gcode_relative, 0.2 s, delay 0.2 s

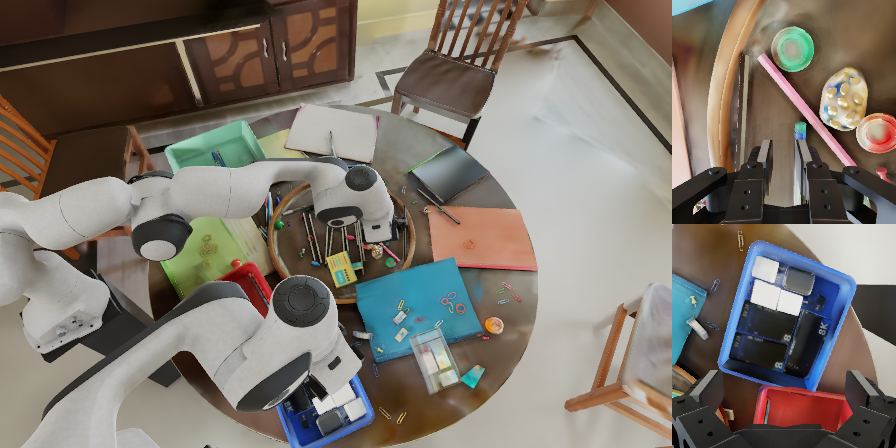R 332 -305 317, 0 0 -100, -100 -2 0, 85. L 759 -129 64, 29 -14 -95, -70 65 -31, 18. Camera 242 -466 1122, 35 38 -86, 74 -67 0

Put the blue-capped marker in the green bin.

T2 G91 G1 X-0.5 Y-0.2 Z-3.5 A0.0 B0.0 C0.0 S14.7
